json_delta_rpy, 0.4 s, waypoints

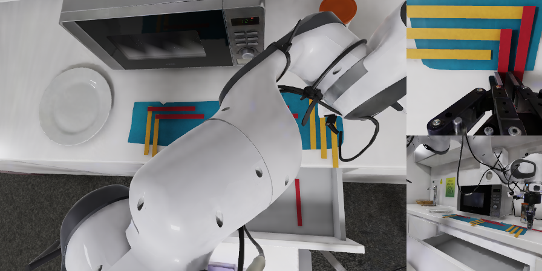R 525 -402 21, 0 0 -100, 100 1 0, 11. Camera 293 -198 714, 20 21 -96, 5 -98 -20

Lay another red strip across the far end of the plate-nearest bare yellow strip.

{"arm": {"position": {"x": -0.2, "y": -0.1, "z": -0.7}, "rotation": {"roll": 0.1, "pitch": 0.3, "yaw": -0.1}, "grip": 0.30}}
